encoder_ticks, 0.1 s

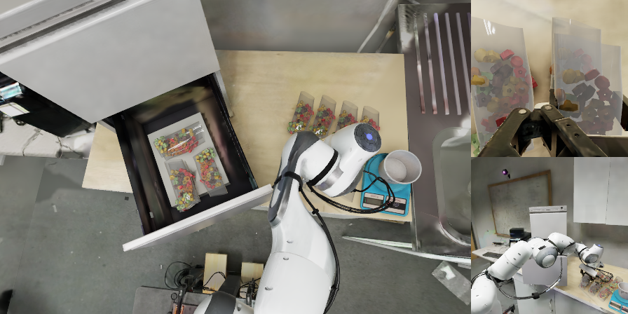R joints -41 50 13 -73 4 117 -19, 642 -341 59, 6 25 -97, 25 93 26, 60. Camera 438 -208 952, 24 12 -96, 3 -99 -11
1577,2613,2198,1220,2096,3375,1826,60

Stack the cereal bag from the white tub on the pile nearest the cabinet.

1572,2585,2199,1168,2101,3406,1829,60
